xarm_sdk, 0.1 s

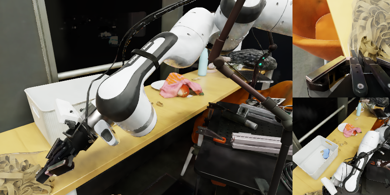R 640 588 61, 38 70 -60, 85 -53 -7, 8. Camera 231 794 430, 44 -82 -38, -88 -47 0
arm.set_servo_cartesian([639.9, 587.7, 61.4, -173.2, -52.6, 52.8])
arm.set_gripper_position(74)

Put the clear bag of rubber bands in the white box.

arm.set_servo_cartesian([640.0, 586.6, 77.9, -173.7, -52.7, 52.9])
arm.set_gripper_position(4)
